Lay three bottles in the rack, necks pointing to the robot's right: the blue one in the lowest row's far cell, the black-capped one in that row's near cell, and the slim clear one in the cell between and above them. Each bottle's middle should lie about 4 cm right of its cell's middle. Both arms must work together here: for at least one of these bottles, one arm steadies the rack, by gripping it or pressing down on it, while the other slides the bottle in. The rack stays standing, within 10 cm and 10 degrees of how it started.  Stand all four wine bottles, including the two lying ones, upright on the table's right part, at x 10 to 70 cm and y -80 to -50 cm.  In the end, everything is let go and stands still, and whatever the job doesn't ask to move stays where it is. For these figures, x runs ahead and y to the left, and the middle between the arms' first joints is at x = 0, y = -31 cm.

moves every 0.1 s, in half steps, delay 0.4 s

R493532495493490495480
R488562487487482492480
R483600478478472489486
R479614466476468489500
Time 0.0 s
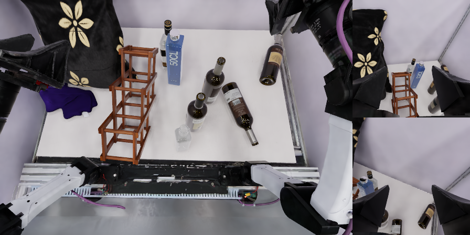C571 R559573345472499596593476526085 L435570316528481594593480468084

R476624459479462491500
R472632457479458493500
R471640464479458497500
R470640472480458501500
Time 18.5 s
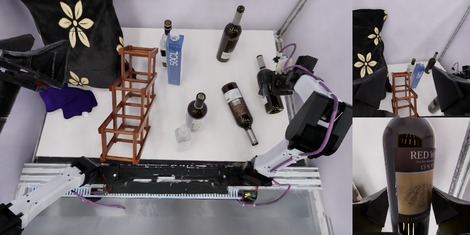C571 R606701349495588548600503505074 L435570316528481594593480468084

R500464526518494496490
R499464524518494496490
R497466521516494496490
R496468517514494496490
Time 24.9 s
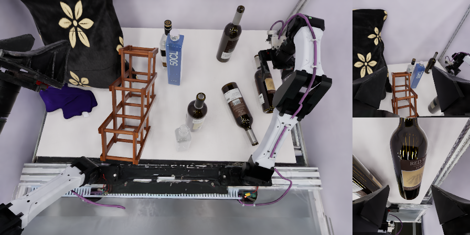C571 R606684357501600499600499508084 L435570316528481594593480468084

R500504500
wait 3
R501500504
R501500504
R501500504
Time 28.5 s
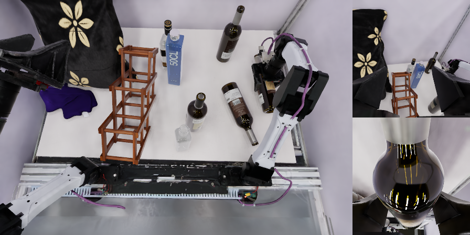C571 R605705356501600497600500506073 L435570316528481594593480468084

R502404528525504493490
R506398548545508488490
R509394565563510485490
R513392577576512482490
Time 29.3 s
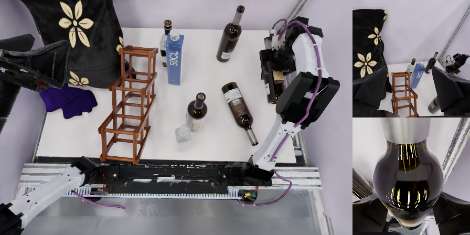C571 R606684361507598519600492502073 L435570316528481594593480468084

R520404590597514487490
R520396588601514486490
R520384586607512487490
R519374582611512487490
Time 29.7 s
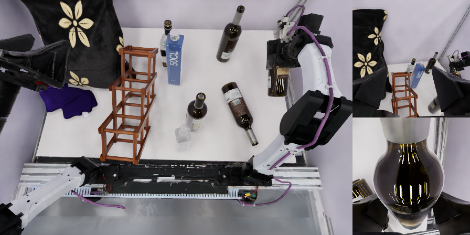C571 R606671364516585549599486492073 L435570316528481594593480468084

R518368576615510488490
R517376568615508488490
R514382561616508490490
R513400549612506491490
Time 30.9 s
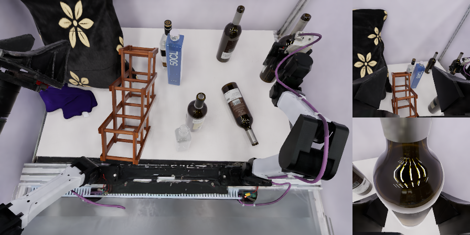C571 R606662374529518594596499470073 L435570316528481594593480468084

R507458519535500491490
R506444517535500491490
R506446515533500491490
R506454513529500492490
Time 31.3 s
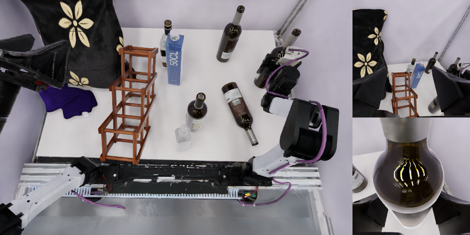C571 R606677373529517594595501470073 L435570316528481594593480468084

R506458513529500492490
R506458513527500492490
R504458512525500493490
R503450508525500493490
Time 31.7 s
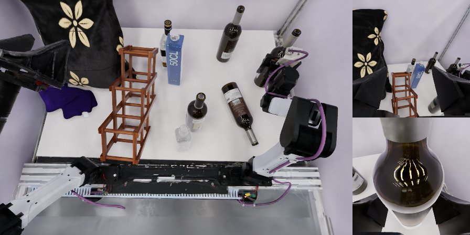C571 R606676374529514595595501470073 L435570316528481594593480468084

R503440508527500492490
R503440508525500493490
R503448508521500493490
R503462506516500496490
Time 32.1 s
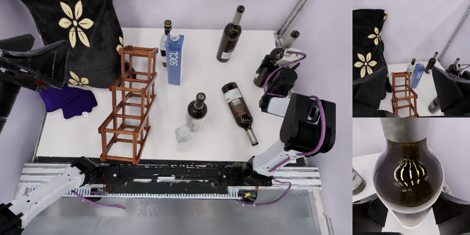C571 R606678375530513595595502470073 L435570316528481594593480468084

R503472504512500496490
R502482502508500497490
R500490502
hold
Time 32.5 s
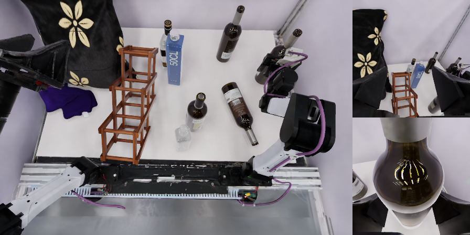C571 R607674376530506595595502470073 L435570316528481594593480468084

hold
R502504500
R502504500
R500526500493500505490
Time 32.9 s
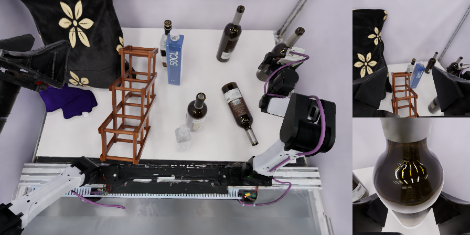C571 R607671377530500596595502470073 L435570316528481594593480468084

R496546501485500510490
R496552501485500510490
R498552498487500510490
R500550500489500506490
R500546500492500503490
R500534500494500503514
R500518498498500500512
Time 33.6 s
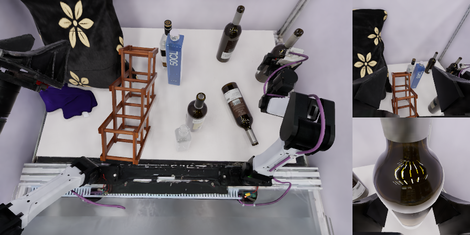C571 R607674377530503595595503470073 L435570316528481594593480468084

R500506498498500500512
R499524494492500503500
R497542492483500506500
R497548492481500507500
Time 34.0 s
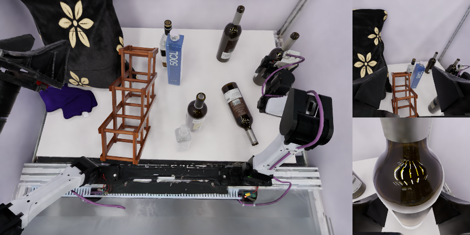C571 R607678377530506595595503470078 L435570316528481594593480468084

R497552492479500507500
R489550463477500507500
R481548436477500507500
R470554399473498506500
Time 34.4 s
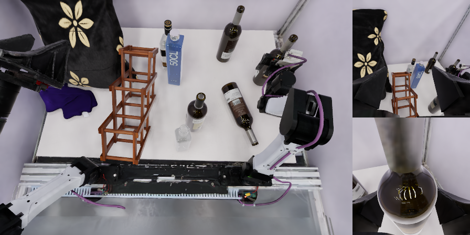C571 R607674378530498596595504470084 L435570316528481594593480468084

R464548382472496504500
R459556378460490501500
R455574379444484502500
R453576379436478501500
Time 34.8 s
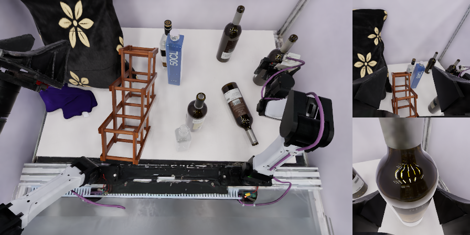C571 R605678372529505595595503470084 L435570316528481594593480468084

R452584371429474500500
R450578374429470500500
R449570378429468500500
R445570376429466500500
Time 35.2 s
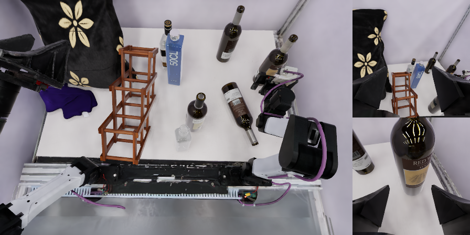C571 R599679356525516596597501475084 L435570316528481594593480468084

R441568375430464502500
R438558371430462504500
R436552367430460504500
R433548364430458505500
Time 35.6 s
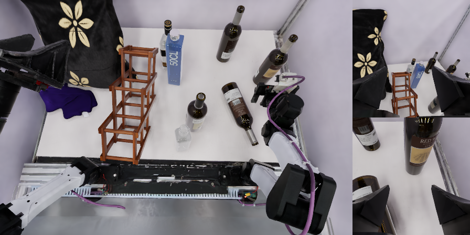C571 R594678341515533593599493486084 L435570316528481594593480468084

R429544362430458507500
R429548380435458509500
R432550398439458512500
R448554428451470511500
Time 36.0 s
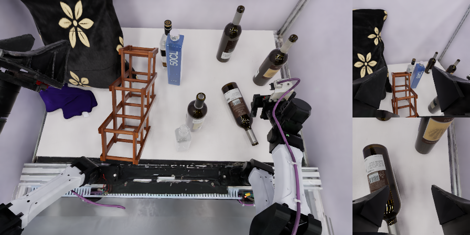C571 R588678326503552585599489503084 L435570316528481594593480468084

R465550452463482511500
R476538469473488508500
R481528476481492507500
R483520478484492504500
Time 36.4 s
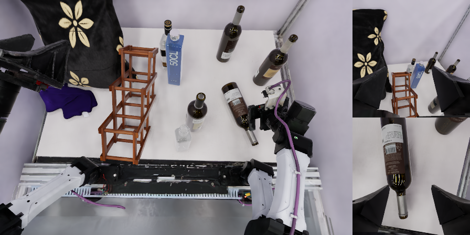C571 R582680314490569572598492520084 L435570316528481594593480468084

R485518478486494504500
R487518478486494504500
R487518478486494504500
R487516480486496504500
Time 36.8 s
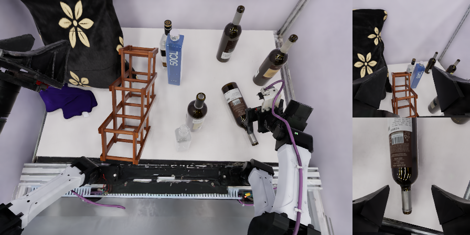C571 R580683312486574565597497525084 L435570316528481594593480468084

R490512483490496503500
R492508489492498503500
R497502494
R500500500
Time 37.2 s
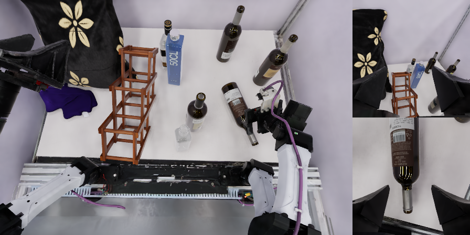C571 R579684311485576563597497526084 L435570316528481594593480468084

R501496504
R503496504
R503494506
R503494506
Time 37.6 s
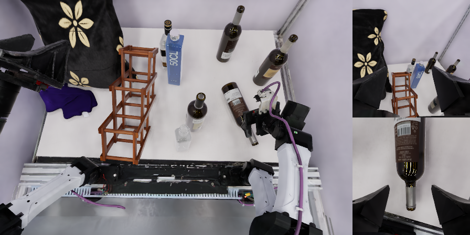C571 R578686308483578560596500528084 L435570316528481594593480468084

R503494504
R501498504
R500498502
hold
R502510528508504499500
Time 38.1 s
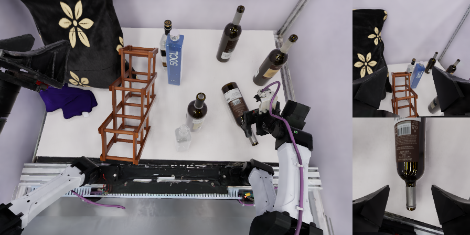C571 R578686309483579559596500528084 L435570316528481594593480468084

R501520552514506496500
R495538567514506498500
R491554566510508499500
R492562558506510499500
R493558555508510497500
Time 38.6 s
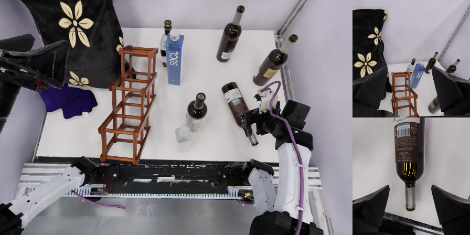C571 R578685310483577561596499528084 L435570316528481594593480468084

R496556547506510497500
R497556537502508498500
R500546528502508498500
R499540522500508498500
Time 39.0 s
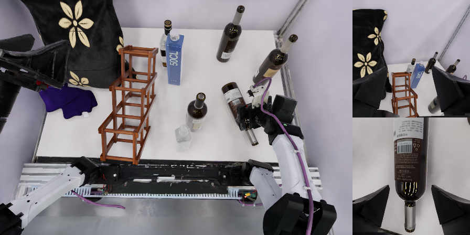C571 R575693318481576562595499530084 L435570316528481594593480468084

R498534512500506498500
R499532504496504501500
R500526498
R501520494
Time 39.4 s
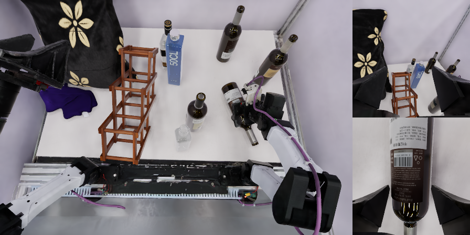C571 R573700324481577561595500530084 L435570316528481594593480468084

R503514492
R503512492
R501512492
R501512492
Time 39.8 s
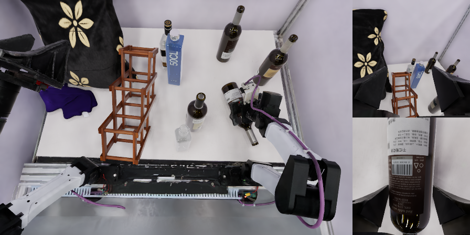C571 R572703326481577560595500530084 L435570316528481594593480468084

R501512492
R503510492
R501506496498502498460
R502502498500502498460
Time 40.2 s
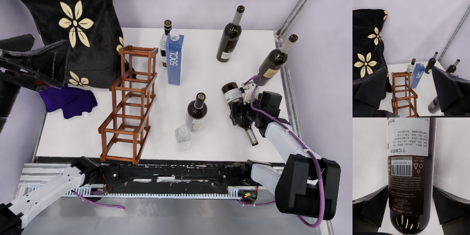C571 R572703326481577561595500530084 L435570316528481594593480468084

R500500500500500498460
R500500500500500498460
R500500500500500500460
R502478486494498497490
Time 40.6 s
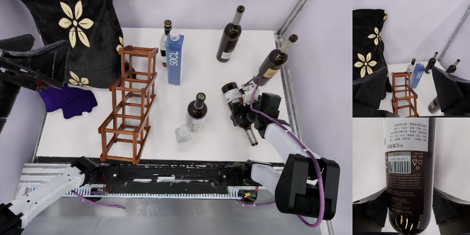C571 R573705325482578560596500528074 L435570316528481594593480468084

R502456469485496492490
R518430469483490476490
R534408479487482461490
R554390499490470443490
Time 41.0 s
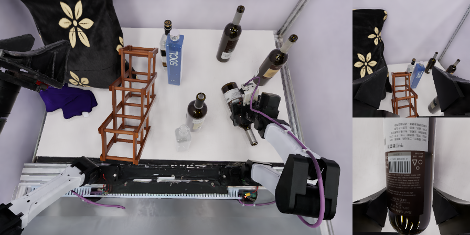C571 R573705325482578560596500528074 L435570316528481594593480468084

R568376511492460428490
R576370522493454422490
R578370526495452418490
R578382524489452419490
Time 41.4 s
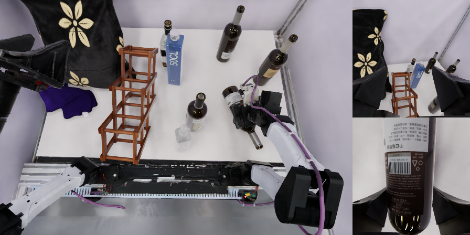C571 R575699319488586550595495531074 L435570316528481594593480468084

R576392522483452418490
R574398522477452420490
R574398524475454421490
R574398524473454421490
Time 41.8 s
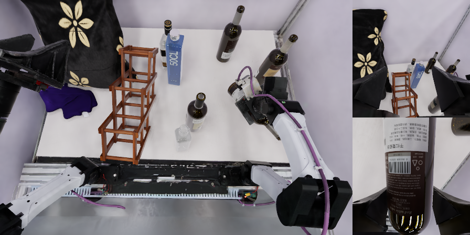C571 R584683322507589545580468551074 L435570316528481594593480468084

R572398525471456421490
R570402523467456422490
R567402521463458422490
R564406524459460423490
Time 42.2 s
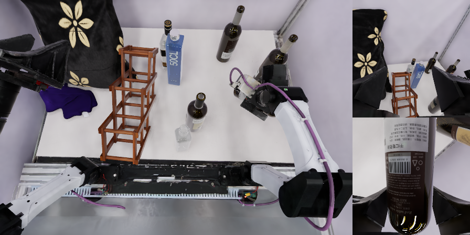C571 R592672325526589537552454572074 L435570316528481594593480468084

R562408524457462423490
R560424522453464424490
R559438520451468424490
R555454521454474430490
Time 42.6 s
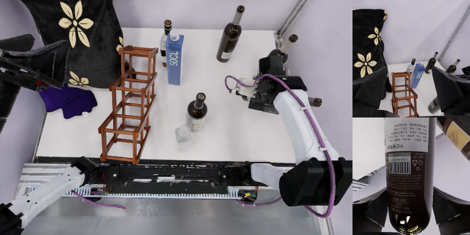C571 R598664329545584530520457588074 L435570316528481594593480468084

R551462521459478435490
R541480521473486447490
R534496515486492459490
R525510503492498471490
